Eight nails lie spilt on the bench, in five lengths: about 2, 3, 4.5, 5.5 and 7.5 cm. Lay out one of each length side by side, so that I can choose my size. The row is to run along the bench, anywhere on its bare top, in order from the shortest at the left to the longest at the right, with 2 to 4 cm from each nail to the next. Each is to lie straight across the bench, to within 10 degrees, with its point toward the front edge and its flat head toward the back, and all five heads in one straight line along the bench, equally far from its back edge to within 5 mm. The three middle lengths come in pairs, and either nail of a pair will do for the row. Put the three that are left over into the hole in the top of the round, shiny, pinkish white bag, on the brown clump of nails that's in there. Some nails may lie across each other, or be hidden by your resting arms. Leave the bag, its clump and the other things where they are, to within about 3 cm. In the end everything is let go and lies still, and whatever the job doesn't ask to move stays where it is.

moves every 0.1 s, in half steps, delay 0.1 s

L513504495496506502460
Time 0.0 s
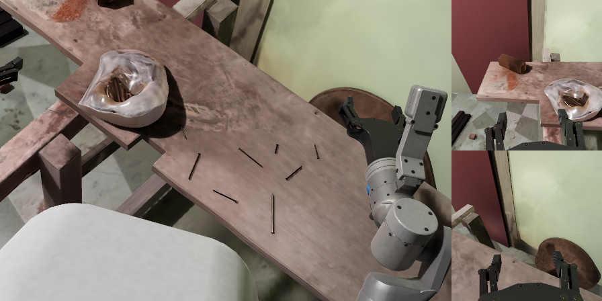C559 R591673378511530595599501488073e567696248 L447674388547529583587500451073e406690263

L525508492491512505460
L552516482483524511464
L572522474477532516484
L585524469475538522494
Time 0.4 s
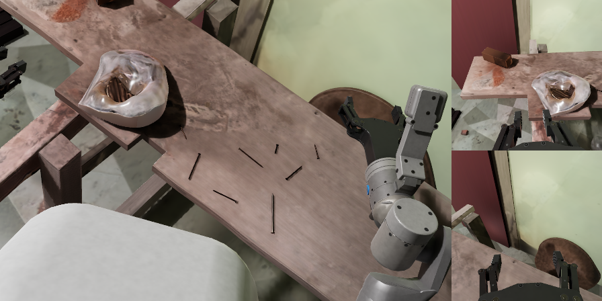C559 R591673378511530595599501488073e567696248 L455677385555539574581499441028e401686269

L592526468477542525500e442430593
L593526470478544527500e449418605
L588530470478542532500
L590528469481542532500
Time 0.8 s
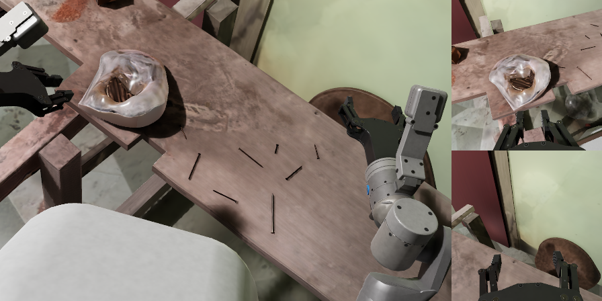C559 R591673378511530595599501488073e567696248 L474683378564561546559499419025e392673288

L593526470485544532500
L591526471489544535500
L591528471489544535500e553412619
L590530474494542537500
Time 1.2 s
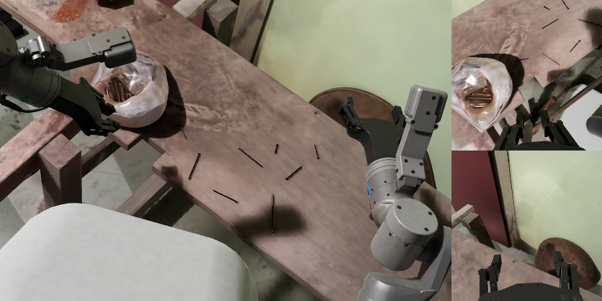C559 R591673378511530595599501488073e567696248 L493690370557580517531498405025e398659312

L589530476499542537500
L591532471500544538500
L592532473501544538500
L592536473504544538500
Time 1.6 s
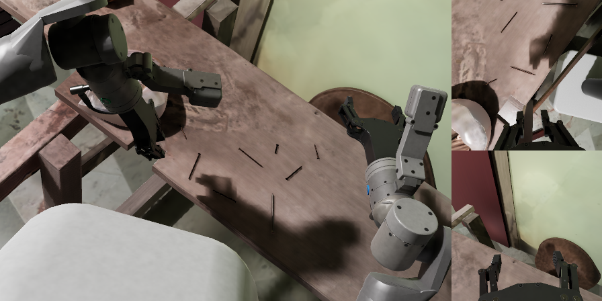C559 R591673378511530595599501488073e567696248 L512698363537593499500499400025e418644331

L590540474506544537500
L586540474509542536500
L582540476513538534500e658436497
L562538481510530524500e626450487
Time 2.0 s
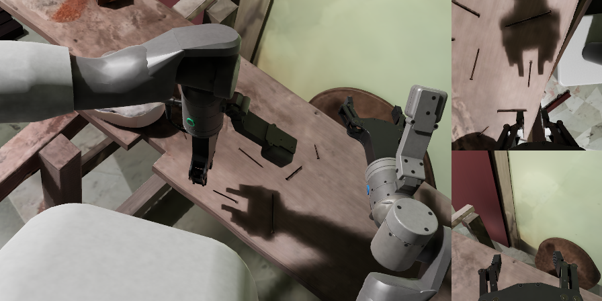C559 R591673378511530595599501488073e567696248 L531706356511599495470499405025e447632338

L541532497512522519500
L517524502507508510500
L508514498
L497508504e505490497
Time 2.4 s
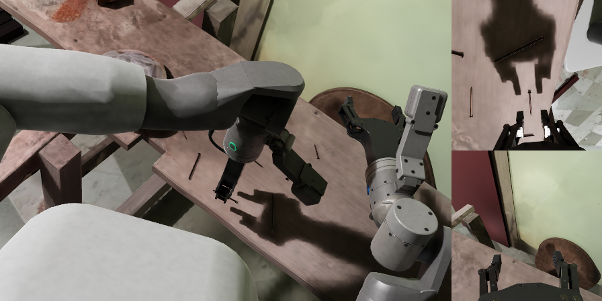C559 R591673378511530595599501488073e567696248 L539711354501600500458500409025e464626336

L499504503e505488497
L500500504
hold
hold
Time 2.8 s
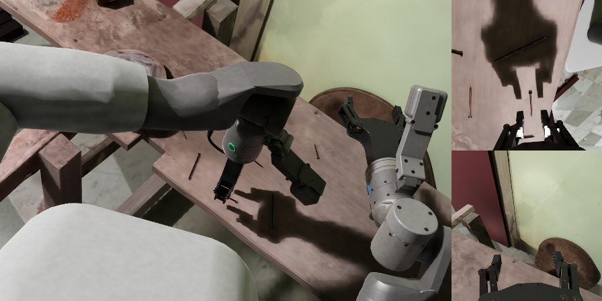C559 R591673378511530595599501488073e567696248 L539712355500600500458500409025e465626335

hold
L504508500500502500495
L508518498500502500495
L505522497498500501494
L503522496498500501494
L500520500500500500494
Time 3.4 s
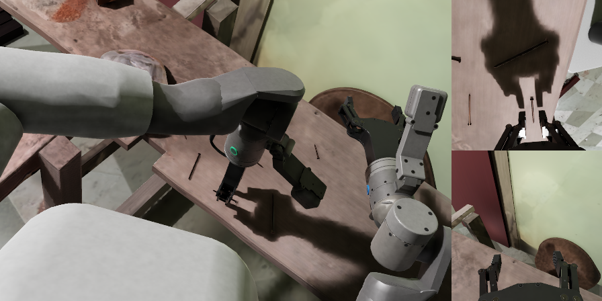C559 R591673378511530595599501488073e567696248 L540715355500600500458500409018e466627335

L499518498500500500494e505496497
L499514498500500500495e505492497
L497510499501500502495
L498510496498500501495
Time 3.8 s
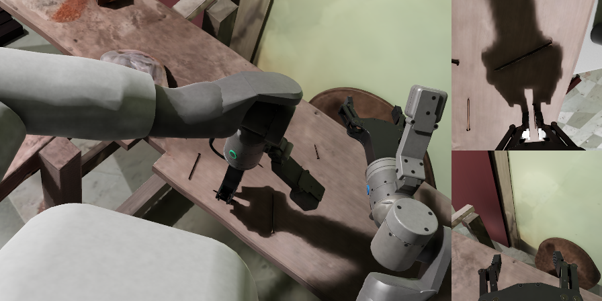C559 R591673378511530595599501488073e567696248 L540718355501600501458501409009e467627335

L497510495498500501495
L496508493
L495506491
L495504491
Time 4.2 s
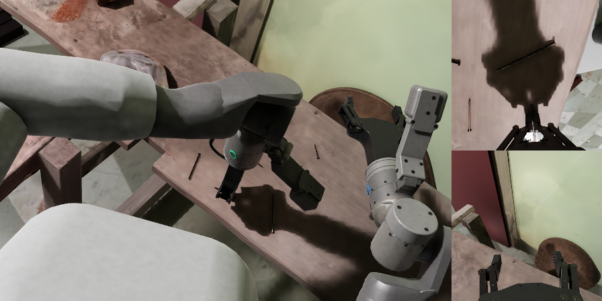C559 R591673378511530595599501488073e567696248 L540718356501600502458502409002e467627335

L495502491
L496490493
L496480493
L499474498
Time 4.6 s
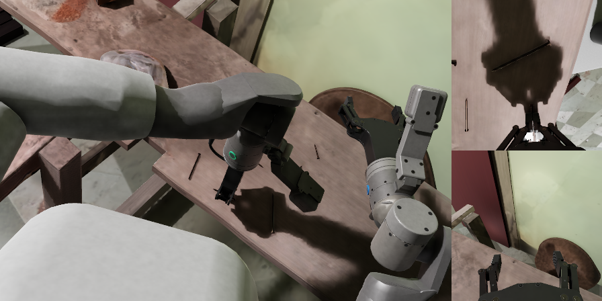C559 R591673378511530595599501488073e567696248 L540717355500600501458501409002e467626335

L501474497
L501484497e504480498
L501494497e504486498
hold
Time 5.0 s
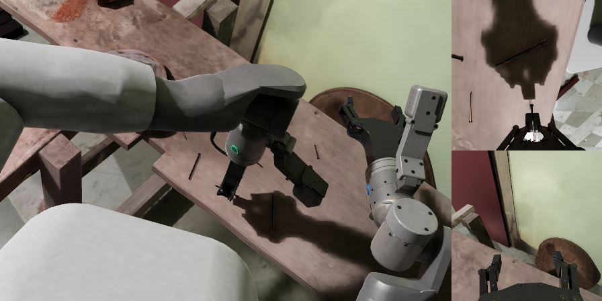C559 R591673378511530595599501488073e567696248 L540713354501600500458501409002e467623335

hold
hold
L488498508498504501500
L476498519498508501500
L450496546502514499500
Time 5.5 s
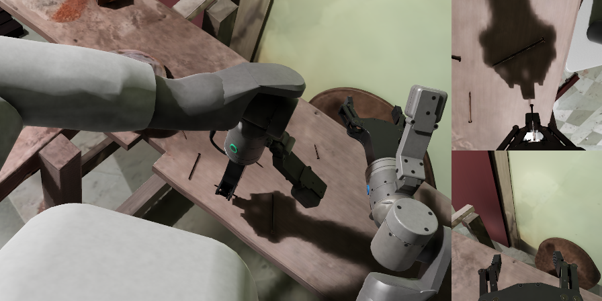C559 R591673378511530595599501488073e567696248 L539713355500600500456500410002e465622335

L430494561502520499500
L414486574501522502500
L412482575501524502500
L415466575500524500500
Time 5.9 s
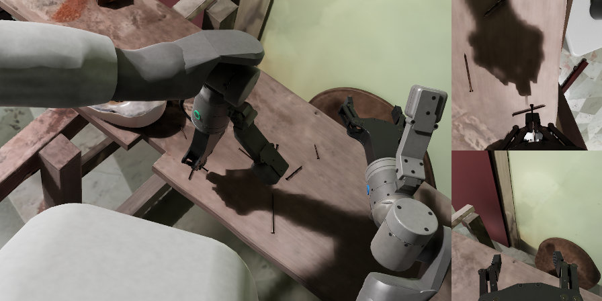C559 R591673378511530595599501488073e567696248 L525711367501600500442500419002e456618337

L417452570500522500500
L420448575503522501500e459456494
L417452574503522501500e467460492
L412470577503522501500
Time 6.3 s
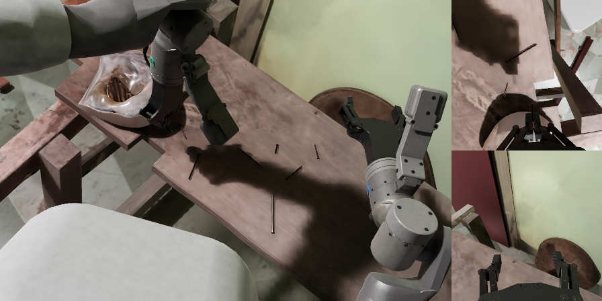C559 R591673378511530595599501488073e567696248 L509703381501600499427500432002e446613337

L409486581500522500500
L426508565500518500500
L439522552500514500500e496512502
L466534526500508500500e506510503
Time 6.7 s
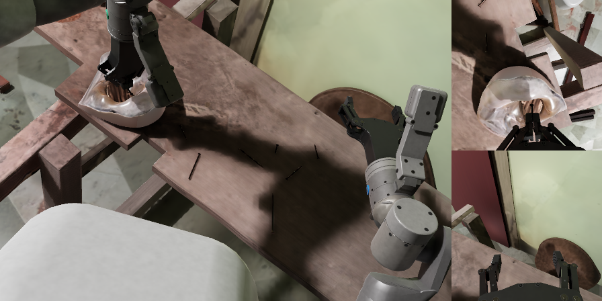C559 R591673378511530595599501488073e567696248 L493701395501600500417501445002e441612337

L481536516
L495536503
L496532502
L498524501
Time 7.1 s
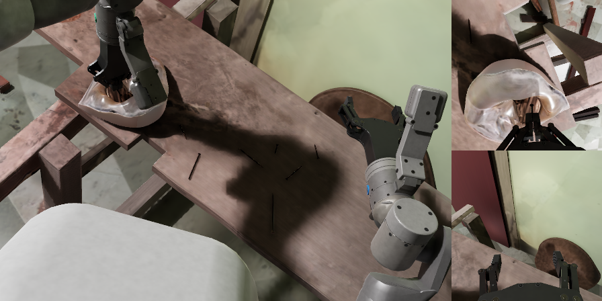C559 R591673378511530595599501488073e567696248 L490708397501600500416501446002e441615337

L500516500
L498508501
hold
hold
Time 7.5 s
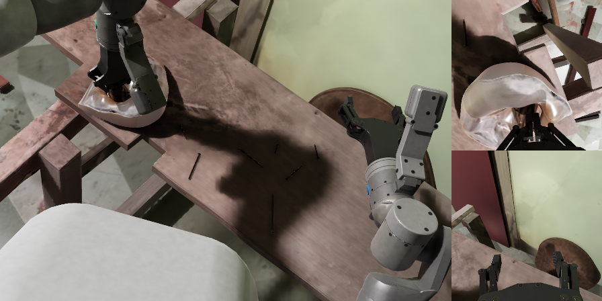C559 R591673378511530595599501488073e567696248 L490710397500600500416500446002e442616337

hold
L498494501500500500517
L500488500500500500517
L500474500500500500512
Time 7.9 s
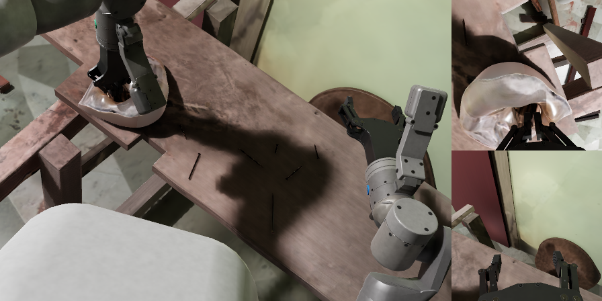C559 R591673378511530595599501488073e567696248 L489710397500600500416500446010e442616337

L502462499
L521456493499502498500
L537458485499504498500
L570470470500508500500
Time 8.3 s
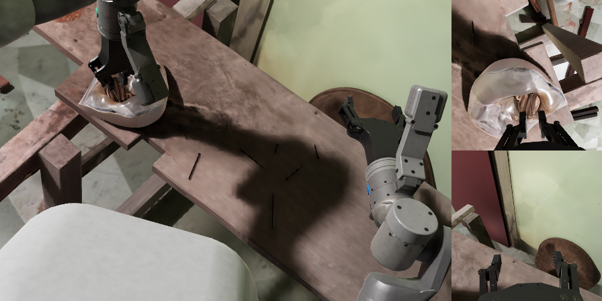C559 R591673378511530595599501488073e567696248 L491703397500600500415500447017e443613337

L592482459500512500500
L606504452499514498500
L602522454500512500500
L584538461500510500500
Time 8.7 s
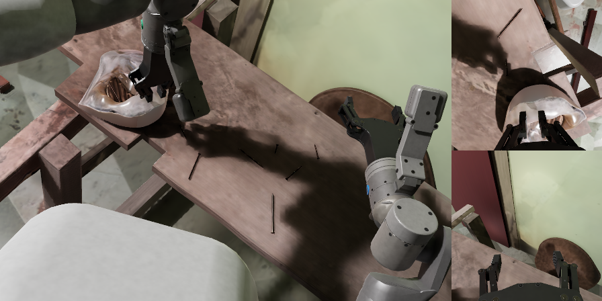C559 R591673378511530595599501488073e567696248 L509701389500600500411500454017e451612336

L567544468499508498500
L536544483
L518540491
L504534498
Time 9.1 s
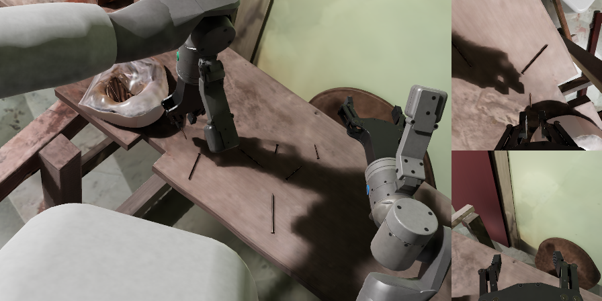C559 R591673378511530595599501488073e567696248 L521710384501600500409501458017e460617336

L502532499
L500524500
L499516498
L500508500
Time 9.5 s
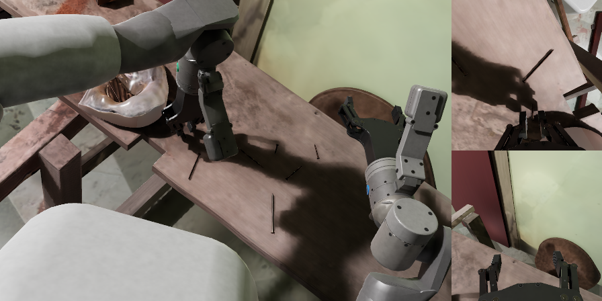C559 R591673378511530595599501488073e567696248 L521715383501600500409501458017e461620336

hold
hold
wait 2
L500506500500500500495
L500512500500500500495
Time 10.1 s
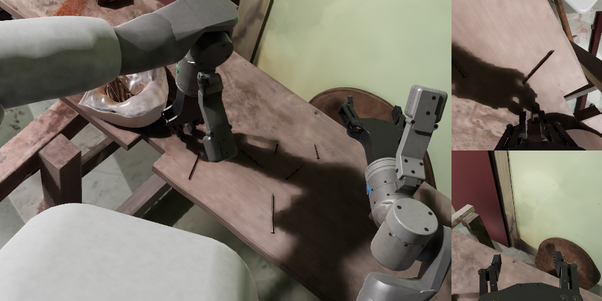C559 R591673378511530595599501488073e567696248 L521716383501600500409501458017e461620336

L500512500500500500494
L500510500500500500495
L499510498501500502495
L496510497499500503495
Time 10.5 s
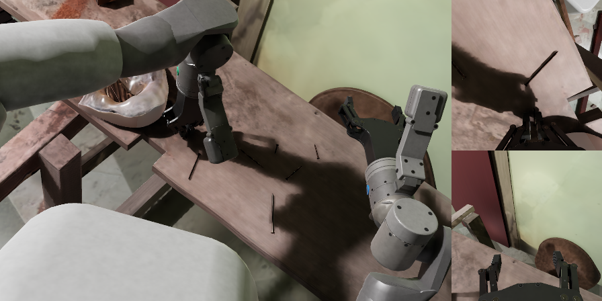C559 R591673378511530595599501488073e567696248 L522717384501600500409501457007e462621336

L496510497498500501495
L495508496
L495508496
L495508496
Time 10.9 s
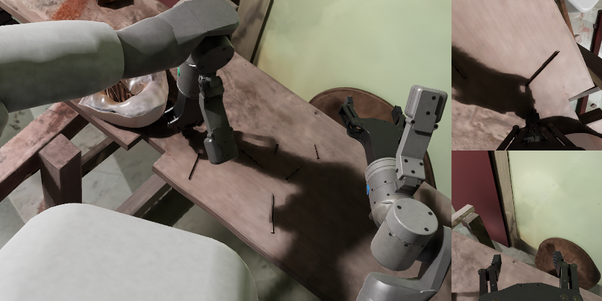C559 R591673378511530595599501488073e567696248 L522718384501600501409501458001e462621336

L495504496498500501507
L495502496
L495492496
L495480496
L499474498
L502474499
L502484499
